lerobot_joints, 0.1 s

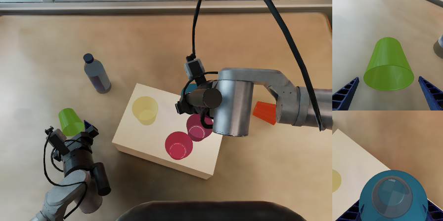R joints -88 -58 80 -114 -61 64 -24, 447 -85 203, 48 17 -86, 34 -94 0, 77. L joints -4 39 -39 -105 -39 65 -18, 405 331 44, 80 40 -46, 53 -82 21, 98. Camera 147 3 850, 38 -1 -93, -2 -100 0
{"right_j1.pos": -88.4, "right_j2.pos": -57.5, "right_j3.pos": 79.7, "right_j4.pos": -113.7, "right_j5.pos": -61.3, "right_j6.pos": 64.4, "right_j7.pos": -23.9, "right_grip.pos": 75, "left_j1.pos": -4.1, "left_j2.pos": 39.3, "left_j3.pos": -39.5, "left_j4.pos": -104.6, "left_j5.pos": -38.6, "left_j6.pos": 65.2, "left_j7.pos": -18.1, "left_grip.pos": 95}

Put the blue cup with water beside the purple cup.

{"right_j1.pos": -86.8, "right_j2.pos": -56.4, "right_j3.pos": 80.8, "right_j4.pos": -112.8, "right_j5.pos": -59.1, "right_j6.pos": 63.2, "right_j7.pos": -23.2, "right_grip.pos": 35, "left_j1.pos": -5.6, "left_j2.pos": 39.0, "left_j3.pos": -39.1, "left_j4.pos": -101.6, "left_j5.pos": -38.0, "left_j6.pos": 63.5, "left_j7.pos": -18.8, "left_grip.pos": 95}
